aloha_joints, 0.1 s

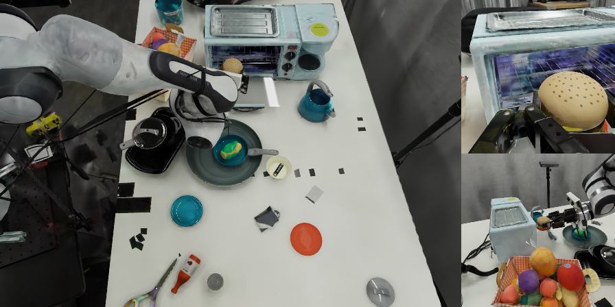R joints 0 59 2 -84 115 123 33, 793 185 152, 59 78 -20, 80 -60 0, 64. Camera 519 -478 935, 17 42 -89, 93 -37 1
[0.001, 1.027, 0.029, -1.463, 2.001, 2.141, 0.572, 0.73]

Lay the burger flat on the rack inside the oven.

[0.012, 1.050, 0.027, -1.431, 2.003, 2.160, 0.588, 0.27]
